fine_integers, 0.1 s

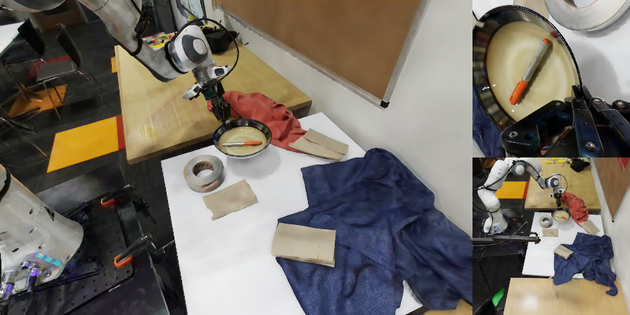R 598 132 141, 1 -53 -85, -4 85 -53, 4. Camera 299 -502 683, 32 63 -71, 85 -52 -9
59778,13169,14061,724,-30172,8699,432

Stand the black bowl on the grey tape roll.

53207,15116,14650,722,-30273,8704,3
